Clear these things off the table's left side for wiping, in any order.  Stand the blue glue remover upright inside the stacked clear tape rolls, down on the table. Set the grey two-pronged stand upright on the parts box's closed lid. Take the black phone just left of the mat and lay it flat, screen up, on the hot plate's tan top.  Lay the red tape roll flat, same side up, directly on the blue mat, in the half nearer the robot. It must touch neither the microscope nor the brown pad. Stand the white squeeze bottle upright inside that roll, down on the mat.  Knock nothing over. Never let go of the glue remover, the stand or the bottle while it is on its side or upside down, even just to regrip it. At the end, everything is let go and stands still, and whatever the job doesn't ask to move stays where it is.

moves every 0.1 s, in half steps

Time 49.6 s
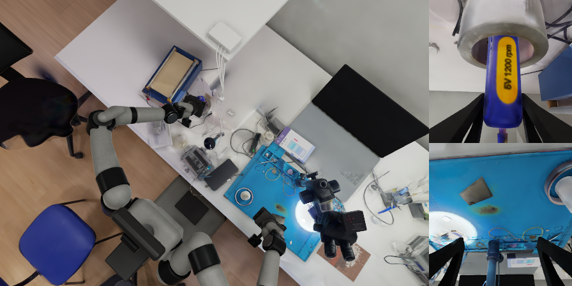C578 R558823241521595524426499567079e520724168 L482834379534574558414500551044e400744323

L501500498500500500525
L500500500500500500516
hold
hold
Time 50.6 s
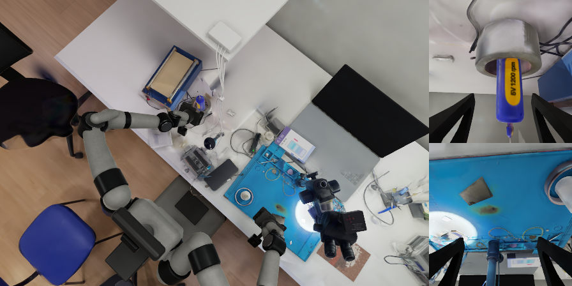C578 R558823241521595524426499567079e520724168 L477834365535575556415501552063e394740320

L452480389494510507506
L461480387489518509507
L468480385489522511509
L469484381486522513506
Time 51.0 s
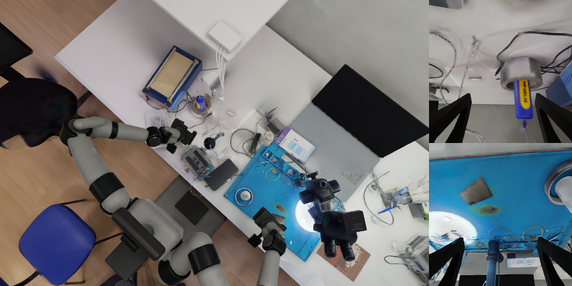C578 R558823241521595524426499567079e520724168 L469832340536582544422500563072e385733313

L480486378486522513508
L488486380486522513506e475488478
L517490386489516511507e503504503
L540496393491508510500
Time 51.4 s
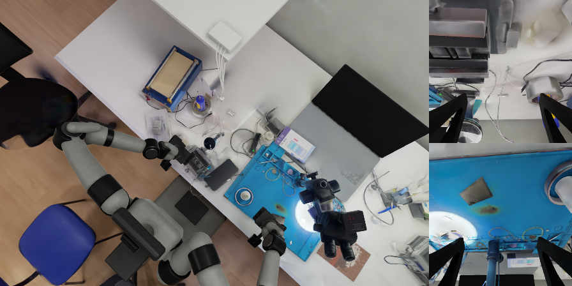C578 R558823241521595524426499567079e520724168 L469830318533589533431499572081e383732311

L573500394490506507506
L591502397490506506500
L601508406492506508506
L599516407489506509500
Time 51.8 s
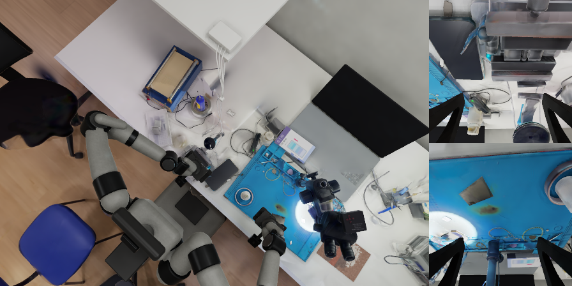C578 R558823241521595524426499567079e520724168 L488830299529592527433500574088e401740321

L601530437492504506500
L597540456495502503500
L588552481
L579556491
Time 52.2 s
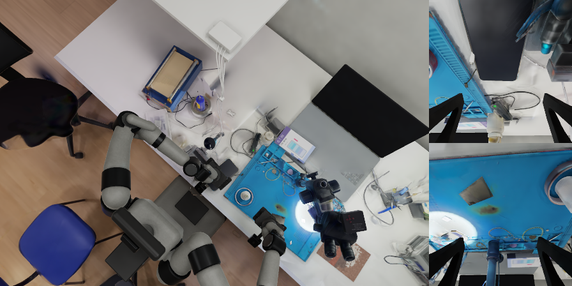C578 R558823241521595524426499567079e520724168 L507838293529593525434501575089e422753324

L550564499
L527566499
L509556498
L499546498
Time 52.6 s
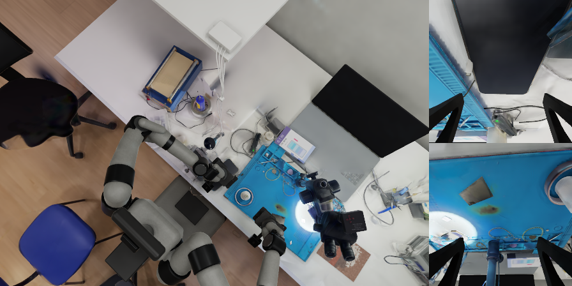C578 R558823241521595524426499567079e520724168 L513849295528593525433500574089e429761323

L497524495
L499510496
L501502496
hold
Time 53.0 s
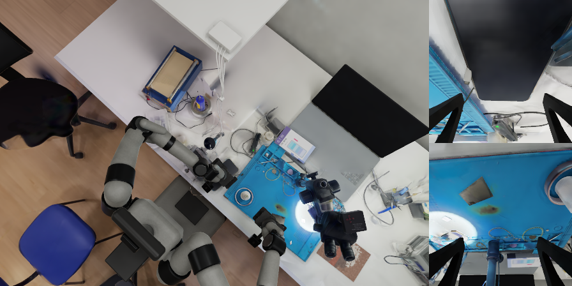C578 R558823241521595524426499567079e520724168 L513851295528593524433500575089e429763323

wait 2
L498508499
L498514501
L496514501
L498512499
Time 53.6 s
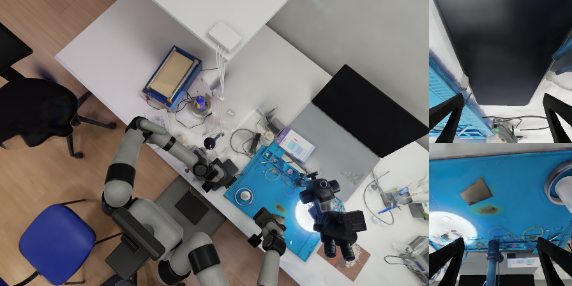C578 R558823241521595524426499567079e520724168 L512853295528593524434500575089e429764323

L498514499
L498514499
L498514499
L502512501
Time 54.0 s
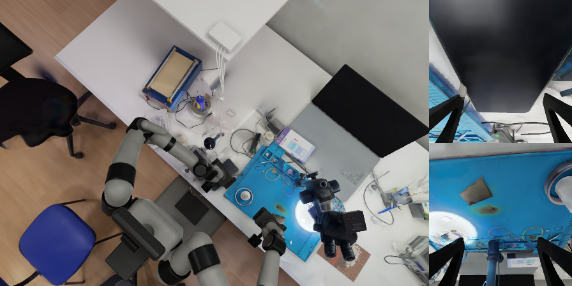C578 R558823241521595524426499567079e520724168 L512856295527593524434500575089e429765323

L502512501
L500512500
L499514498
L500510500
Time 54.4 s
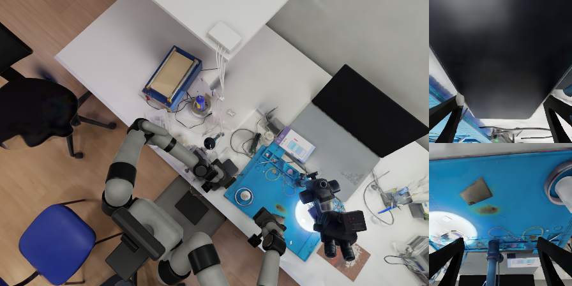C578 R558823241521595524426499567079e520724168 L512859295527593524434500575089e430767322

L500508500
L500508500
L500510500
L498510499
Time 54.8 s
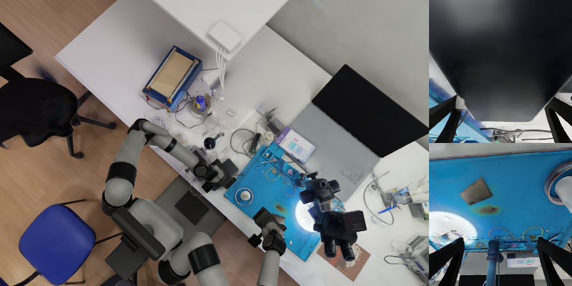C578 R558823241521595524426499567079e520724168 L512859295528593524434500575090e430767322

L500500500
hold
L498500499
L498498499
L496496499
L496494499
L496496499
L499496498500500500460
L498496499500500500460
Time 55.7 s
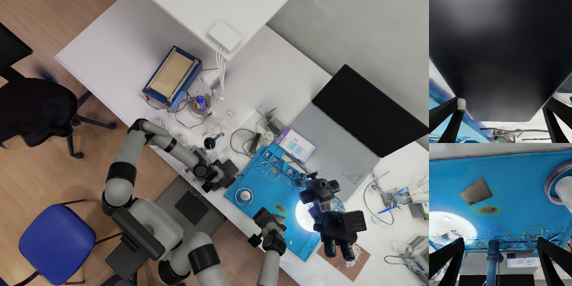C578 R558823241521595524426499567079e520724168 L512859295528593524434500575085e430767322

L499496498500500500460
L498496499500500500460
L500496500500500500460
hold
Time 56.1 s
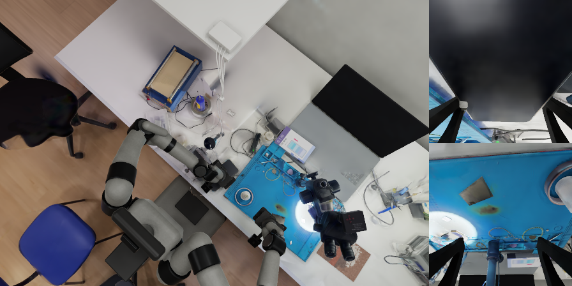C578 R558823241521595524426499567079e520724168 L512859295528593524434500576085e430767322

hold
hold
hold
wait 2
L502488499503482497490
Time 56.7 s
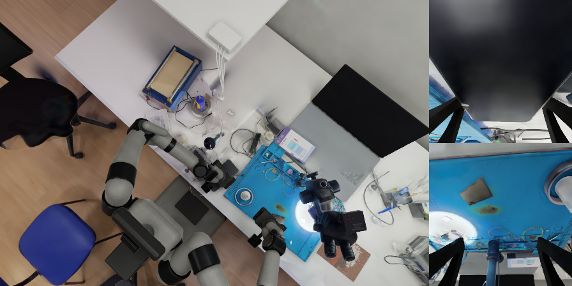C578 R558823241521595524426499567079e520724168 L512858295528593525433500574085e430767322

L507476496505466495490
L508474488503458497490
L509474482501456496490
L504446478499474498490
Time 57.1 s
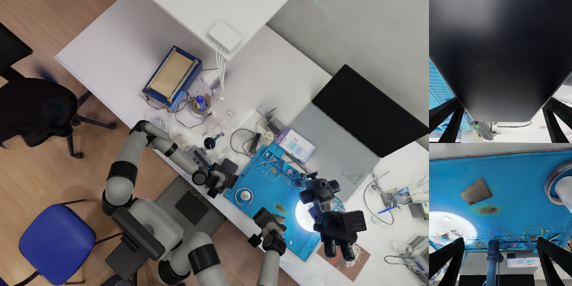C578 R558823241521595524426499567079e520724168 L512852293521591534415500552085e431769322

L496420478498494501490
L485394487498504501490
L470388502500506500490
L453388504501508502490
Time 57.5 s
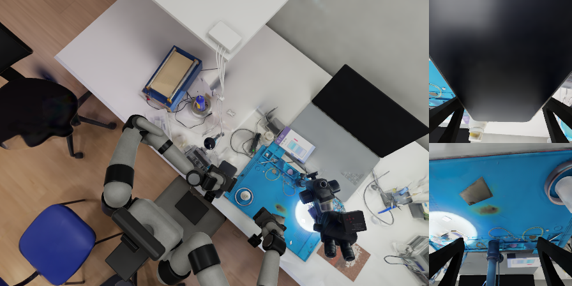C578 R558823241521595524426499567079e520724168 L508832289521593531416502554085e425758324

L447388504501508502490
L442398521499510502490
L435412538499510502490e403390483
L422442565e385394466
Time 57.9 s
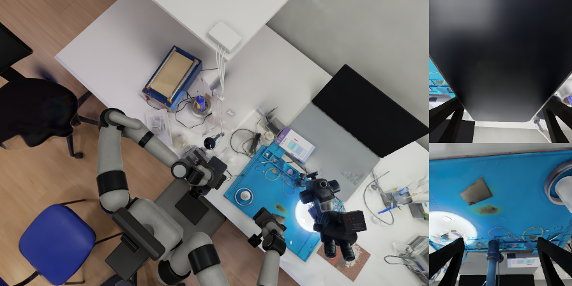C578 R558823241521595524426499567079e520724168 L495812292522594528420501560085e408741323

L419452581505496497490
L413480596502494501490
L411496602
L408502605502494501490e406454428
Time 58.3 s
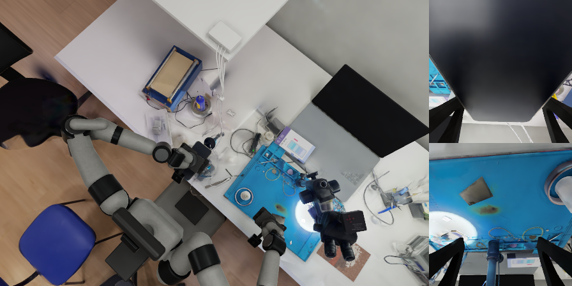C578 R558823241521595524426499567079e520724168 L477809308521594527420501560085e385729312

L411500610504492499490e422460429
L413496613504494499490
L414494613504496499490
L411500612504494501490
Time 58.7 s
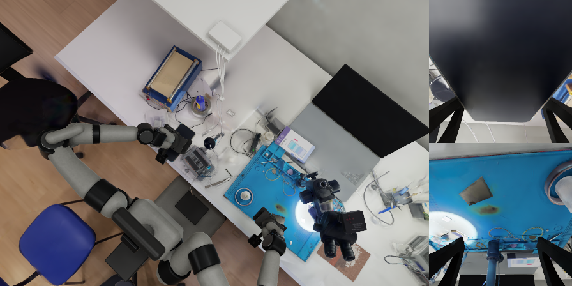C578 R558823241521595524426499567079e520724168 L460809329520594528418501557085e373723301

L413500611
L421504613
L424508616502496501490
L440514620
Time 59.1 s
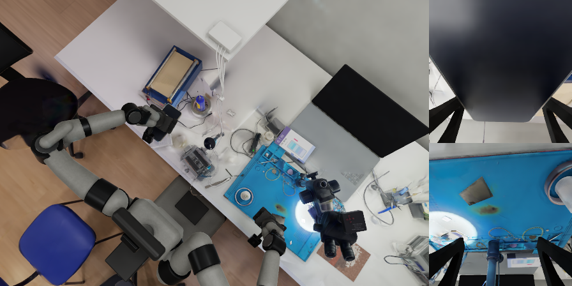C578 R558823241521595524426499567079e520724168 L445810352521593530417500556085e371723299

L449518623500496500490
L471522627
L487526623500498500490
L505532622502498501490
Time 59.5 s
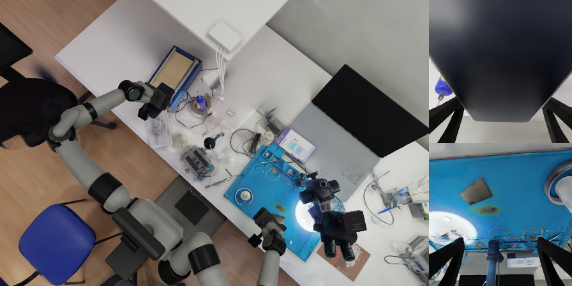C578 R558823241521595524426499567079e520724168 L439812375521592532415501553085e377727307

L515536616
L524536615500498500490
L527536613
L522540593
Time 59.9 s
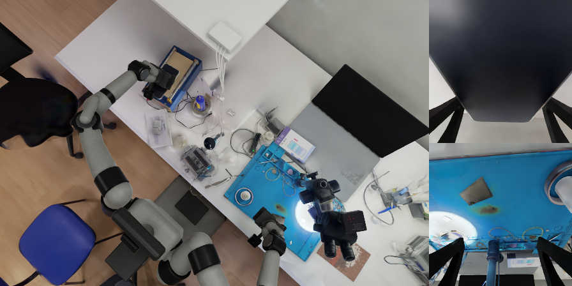C578 R558823241521595524426499567079e520724168 L443818403520592535414500551085e394740322

L523540575498498501490e580572541
L525550551e572568531
L523560537
L514558516
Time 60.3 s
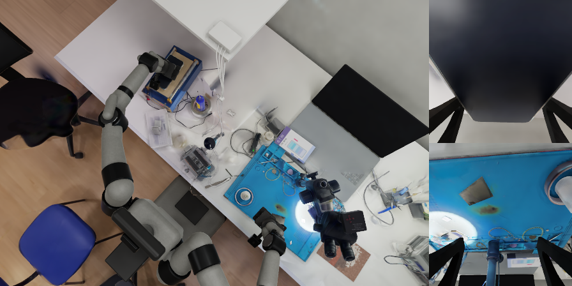C578 R558823241521595524426499567079e520724168 L447825415519592535414499551085e409752328

L512548503
L512526503
L501520504
L494516498e498516501
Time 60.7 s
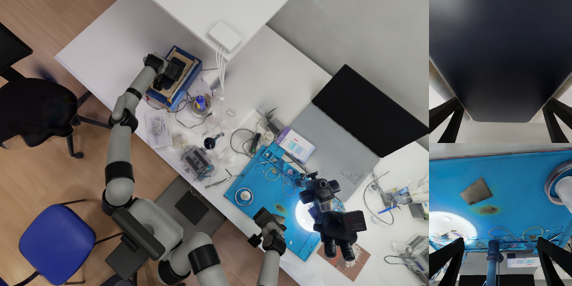C578 R558823241521595524426499567079e520724168 L449830416521592534414500551085e416756329

L493512496e489510501
L492506498
L491502502
L491502502
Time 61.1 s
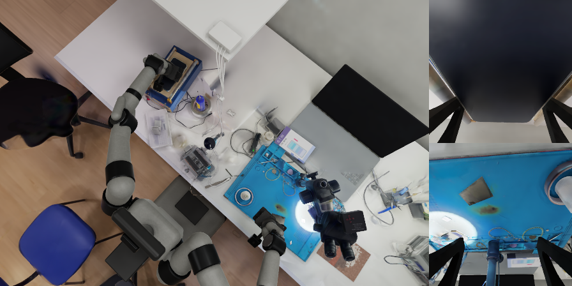C578 R558823241521595524426499567079e520724168 L450831416521592533414501551085e415758329

L492502500
L492502500
L494502500
hold
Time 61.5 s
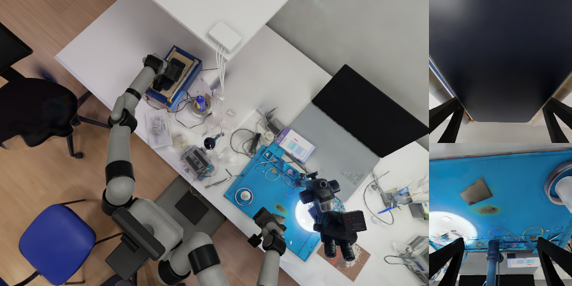C578 R558823241521595524426499567079e520724168 L449831416520592533414501551085e415758329

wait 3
L500504500
L500506500
L500510500
L502510501
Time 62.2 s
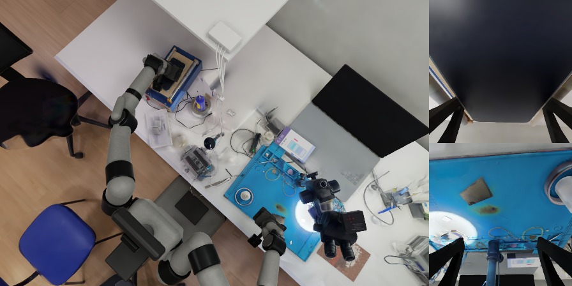C578 R558823241521595524426499567079e520724168 L448831416519592534414499551085e415758329

L500500500
L500500500
hold
hold
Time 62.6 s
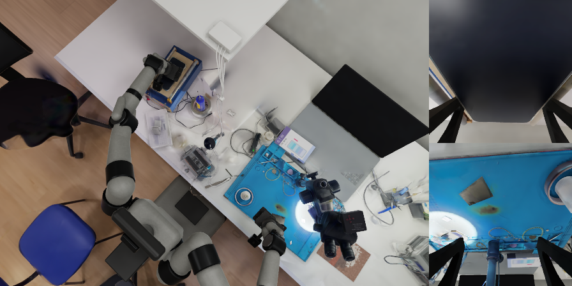C578 R558823241521595524426499567079e520724168 L448831416519592534414499551085e415758329

hold
hold
L501504498500500500514
L501502498500500500506
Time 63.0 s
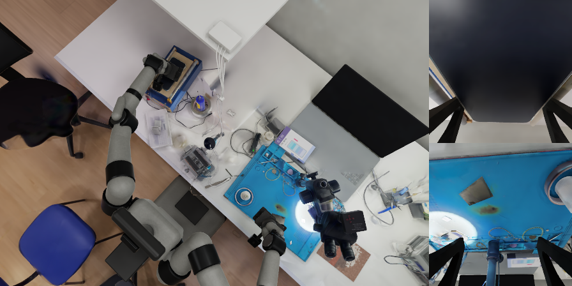C578 R558823241521595524426499567079e520724168 L448831416519592534414500551086e416758329

L502502499500500500506
hold
hold
hold
hold
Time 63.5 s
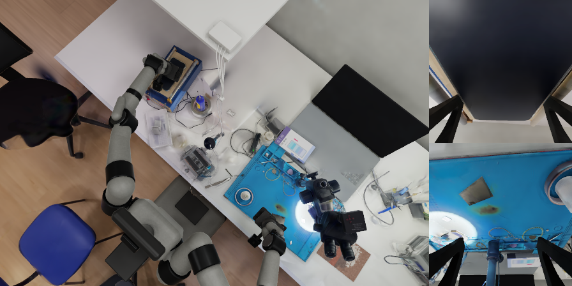C578 R558823241521595524426499567079e520724168 L448831416520592534414500551089e415758329

L498488499
L497474497
L494460490
L487448488
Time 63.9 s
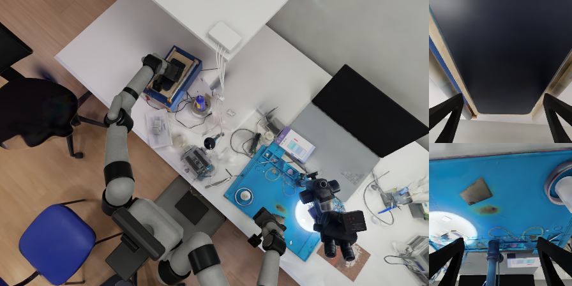C578 R558823241521595524426499567079e520724168 L449827414520592533414500551089e410754328

L467430462
L447418437
L433418436
L430428445506496500500e400432447
